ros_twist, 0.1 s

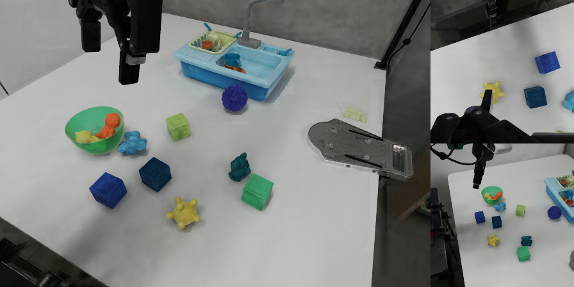R 415 -132 392, -26 16 -95, 36 93 5, 87. Camera 214 -369 556, 63 29 -72, 43 -90 1

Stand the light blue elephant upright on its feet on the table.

twist: {linear: {x: 0.042, y: 0.053, z: -0.125}, angular: {x: 0.16, y: 0.07, z: -0.69}}
gripper: {position: 0.087}
